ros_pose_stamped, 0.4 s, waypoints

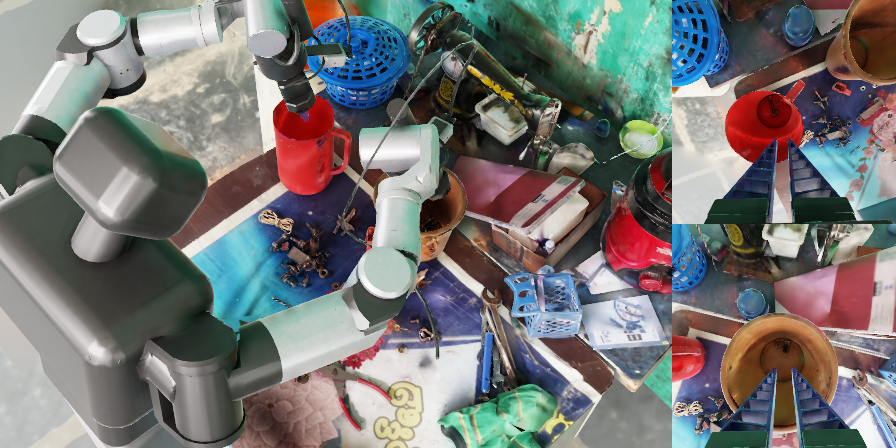R 600 -87 178, 48 13 -87, 22 -97 -2, 22. L 531 171 230, 24 -12 -96, -41 -91 1, 16. Camera -202 -676 1540, 38 40 -83, 72 -69 0
right_pose: {position: {x: 0.6001, y: -0.0870, z: 0.1783}, orientation: {x: -0.961, y: -0.106, z: -0.252, w: 0.038}}
right_gripper: {position: 0.0217}
left_pose: {position: {x: 0.5307, y: 0.1714, z: 0.2305}, orientation: {x: 0.968, y: -0.209, z: 0.131, w: 0.033}}
left_gripper: {position: 0.0160}

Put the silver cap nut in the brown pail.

right_pose: {position: {x: 0.5279, y: -0.1183, z: 0.1834}, orientation: {x: -0.979, y: 0.140, z: -0.146, w: -0.019}}
right_gripper: {position: 0.0206}
left_pose: {position: {x: 0.4578, y: 0.1018, z: 0.2082}, orientation: {x: 0.993, y: -0.025, z: 0.114, w: 0.001}}
left_gripper: {position: 0.0225}
